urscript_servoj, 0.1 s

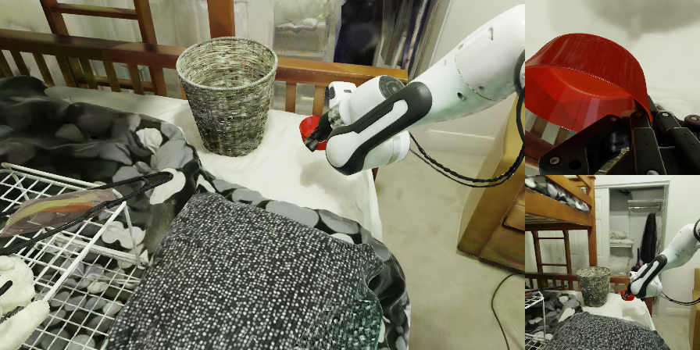R joints -11 41 14 -110 1 189 -35, 763 24 106, 62 10 -78, -41 89 -21, 6. Camera 76 535 798, 63 -34 -70, -47 -88 0
servoj([-0.2007, 0.7226, 0.2403, -1.9131, 0.0142, 3.3029, -0.6105])
rq_move(238)

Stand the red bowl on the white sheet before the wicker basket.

servoj([-0.2451, 0.9243, 0.2577, -1.7118, -0.0412, 3.3228, -0.6558])
rq_move(255)
